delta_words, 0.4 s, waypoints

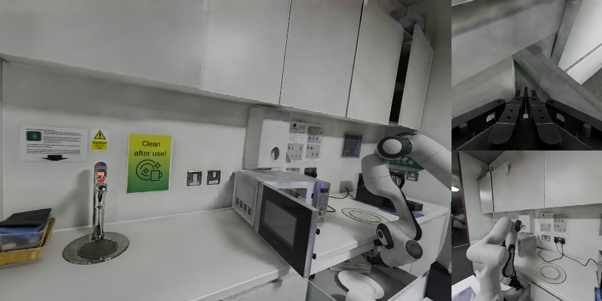R 851 636 1107, 8 66 74, 99 0 -11, 1. Camera 489, 1 10 100, 100 -10 0

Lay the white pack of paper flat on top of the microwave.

R left 30 down 1 near 21 cw 6 tipright 1 close 1
